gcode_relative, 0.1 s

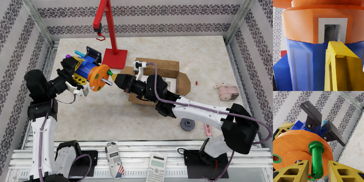R 258 99 311, 48 88 1, 47 -24 -85, 22. L 285 232 333, 76 -64 -13, -11 7 -99, 86. Camera -169 3 956, 49 2 -87, 0 -100 -2

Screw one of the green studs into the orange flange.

T1 G91 G1 X0.5 Y-0.3 Z0.1 A-5.3 B-9.9 C0.0 S20.9
T2 G91 G1 X-0.1 Y-0.7 Z0.1 A0.0 B0.0 C0.0 S45.7
